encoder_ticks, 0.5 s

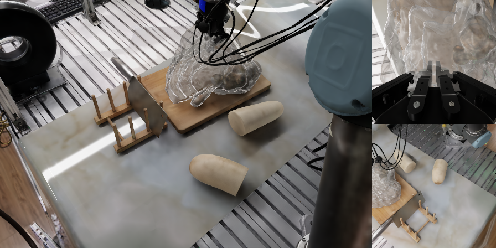R joints -22 -69 76 -97 -90 82, 632 -143 123, 0 0 -100, -98 21 0, 8. Camera 138 395 709, 44 -41 -80, -65 -76 3
1799,1266,2911,946,1027,2977,8

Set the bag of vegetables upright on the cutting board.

1799,1266,2915,943,1027,2978,56
